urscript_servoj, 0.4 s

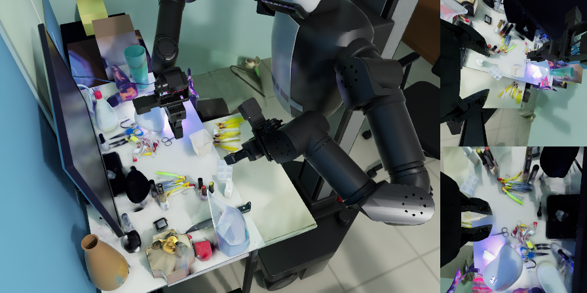R joints 82 -144 -62 -99 -161 25 -63, 414 -138 107, 4 -9 -99, 5 -99 10, 27. L joints -21 65 -30 -154 63 69 -7, 262 74 184, 17 -59 -79, -96 -27 0, 92. Camera 567 702 1047, -23 -60 -77, -93 36 0
servoj([1.4321, -2.5203, -1.0846, -1.7279, -2.8130, 0.4342, -1.1051]) # right
rq_move(179) # right
servoj([-0.3709, 1.1398, -0.5203, -2.6811, 1.1076, 1.2001, -0.1238]) # left
rq_move(0) # left

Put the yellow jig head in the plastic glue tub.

servoj([1.4910, -2.5844, -1.0879, -1.5764, -2.7068, 0.3745, -1.0733]) # right
rq_move(193) # right
